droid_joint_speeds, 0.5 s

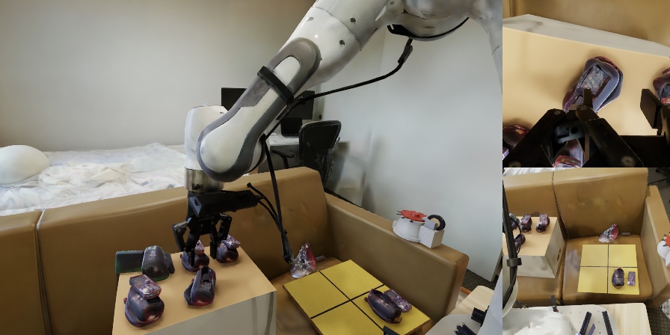R joints -7 24 36 -125 -13 144 35, 479 298 414, -4 10 -99, -6 99 11, 49. Camera 1 467 776, 81 -52 -28, -54 -84 0

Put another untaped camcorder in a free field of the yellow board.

[0.24, 0.20, -0.05, 0.32, -0.07, -0.13, 0.13, 0.43]
